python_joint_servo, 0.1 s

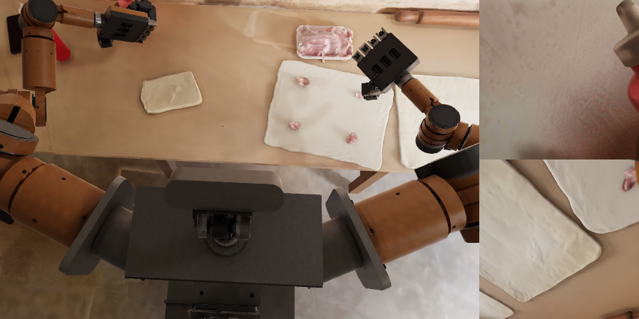R joints 99 -39 51 110 -40 -32 -121, 491 -429 131, 13 -38 -92, -99 -1 -14, 61, tips -95 -71 151, -110 -133 154, -87 -153 151, -38 -90 42, -19 -109 35. L joints -112 -56 -113 73 -79 -88 -14, 695 377 152, 95 27 -14, 28 -96 0, 42, tips -92 71 151, -119 140 142, -81 142 142, -37 90 43, -19 109 35. Camera -147 -21 1189, 30 1 -95, 5 -100 1
right.servo_j([1.728, -0.674, 0.886, 1.918, -0.703, -0.563, -2.117])
right.gripper.move(0.061)
right.move_thumb(-0.095, -0.071, 0.151)
right.move_index(-0.110, -0.133, 0.154)
right.move_middle(-0.087, -0.153, 0.151)
right.move_ring(-0.038, -0.090, 0.042)
right.move_little(-0.019, -0.109, 0.035)
left.servo_j([-1.960, -0.986, -1.975, 1.269, -1.371, -1.540, -0.248])
left.gripper.move(0.042)
left.move_thumb(-0.092, 0.071, 0.151)
left.move_index(-0.119, 0.140, 0.142)
left.move_middle(-0.081, 0.142, 0.142)
left.move_ring(-0.037, 0.090, 0.043)
left.move_little(-0.019, 0.109, 0.035)

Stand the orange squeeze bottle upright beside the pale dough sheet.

right.gripper.move(0.060)
right.move_thumb(-0.094, -0.072, 0.151)
right.move_ring(-0.038, -0.091, 0.042)
left.servo_j([-1.986, -0.970, -1.979, 1.294, -1.371, -1.566, -0.290])
left.gripper.move(0.039)
left.move_index(-0.118, 0.139, 0.142)
left.move_ring(-0.037, 0.091, 0.043)
